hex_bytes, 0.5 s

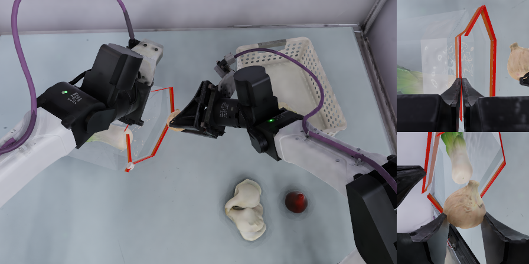R -38 656 355, -84 42 35, 49 86 15, 38. L -128 617 377, 18 73 66, 92 12 -38, 1. Camera 809, 0 89 45, 100 0 0

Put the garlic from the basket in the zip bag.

7FF8029068028097FB9F8800800800800800800FFF
